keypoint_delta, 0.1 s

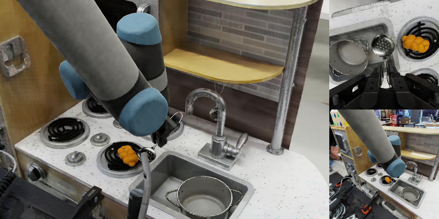R -13 573 734, 12 98 15, -71 -2 71, 12. Camera 693, 0 56 83, 100 0 0

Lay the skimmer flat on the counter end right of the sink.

R565507472464504483483504468
